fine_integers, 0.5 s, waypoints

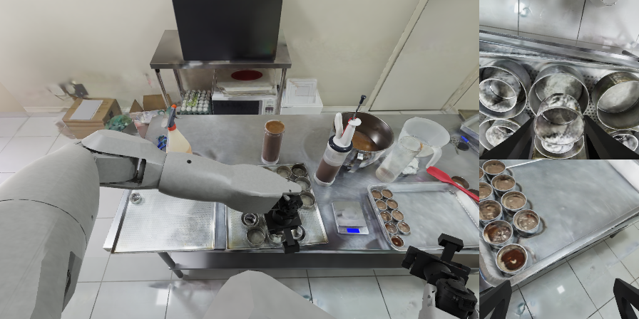R 593 -280 99, 77 -7 -63, 3 -99 15, 89. L 449 137 74, 0 0 -100, -66 75 0, 41. Base. Head 31 51. Camera 121 81 825, 53 33 -78, 53 -85 0
59256,-28017,9927,27288,1421,12880,8942,44950,13695,7432,-11109,29376,-56,4118,0,0,0,5475,8955

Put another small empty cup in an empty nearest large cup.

59278,-28037,9906,27257,1417,13002,8946,45225,13630,6032,-11150,29299,-65,3865,-1,0,9,5473,8930
